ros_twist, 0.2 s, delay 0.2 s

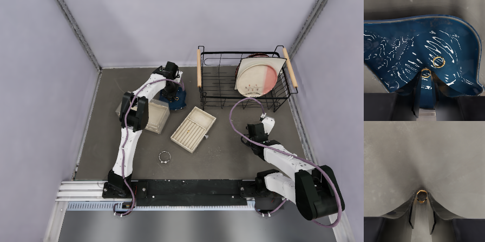R 229 -310 22, 60 -32 -73, -46 -89 0, 20. L 493 106 22, 32 -15 -93, -38 -93 2, 19. Camera -160 18 946, 48 3 -88, 0 -100 -3

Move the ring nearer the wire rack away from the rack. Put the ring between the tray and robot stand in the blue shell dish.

right_twist: {linear: {x: 0.001, y: 0.002, z: 0.001}, angular: {x: 0.00, y: 0.00, z: 0.00}}
right_gripper: {position: 0.013}
left_twist: {linear: {x: -0.002, y: 0.001, z: -0.003}, angular: {x: 0.00, y: 0.00, z: 0.00}}
left_gripper: {position: 0.013}
